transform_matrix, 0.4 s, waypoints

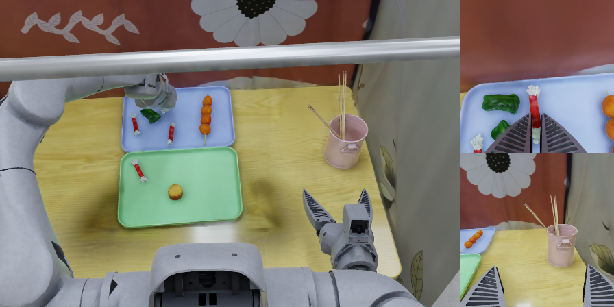R 356 -265 158, 93 -2 -37, -3 -100 -1, 119. L 736 133 40, 52 -4 -86, -6 -100 1, 11. Camera -236 -16 1149, 58 -2 -81, -4 -100 0
right matrix: 0.368 -0.028 0.929 0.356 -0.023 -1.000 -0.021 -0.265 0.929 -0.013 -0.369 0.158; gripper: 0.119
left matrix: 0.854 -0.062 0.517 0.736 -0.050 -0.998 -0.037 0.133 0.518 0.005 -0.855 0.040; gripper: 0.011

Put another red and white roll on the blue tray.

left matrix: 0.853 -0.064 0.517 0.736 -0.055 -0.998 -0.034 0.134 0.519 0.001 -0.855 0.028; gripper: 0.007
